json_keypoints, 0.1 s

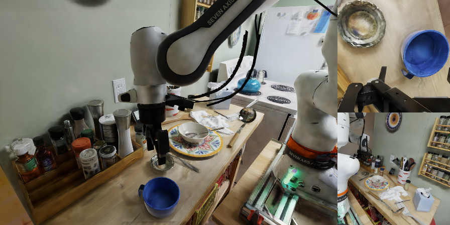R 307 414 131, -20 6 -98, -92 32 21, 88. Camera 21 661 468, 63 -64 -45, -70 -71 4
{"arm": {"points": [330.9, 406.1, 248.2, 356.8, 396.7, 119.5, 256.9, 431.0, 142.2]}}

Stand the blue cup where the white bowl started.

{"done": true}
